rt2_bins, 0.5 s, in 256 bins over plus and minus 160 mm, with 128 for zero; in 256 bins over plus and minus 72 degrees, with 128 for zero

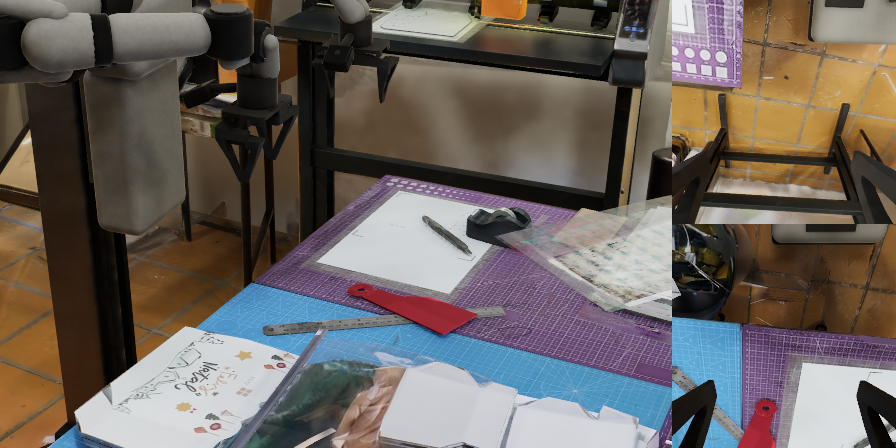R 343 -185 159, -3 0 -100, 0 100 0, 89. L 352 195 146, 1 3 -100, -100 -3 -1, 89. Base. Camera 970 -1474 738, -33 84 -43, 93 37 0

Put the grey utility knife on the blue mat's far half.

0 128 128 128 128 128 128 2 128 128 128 128 128 128 2 147 126 128
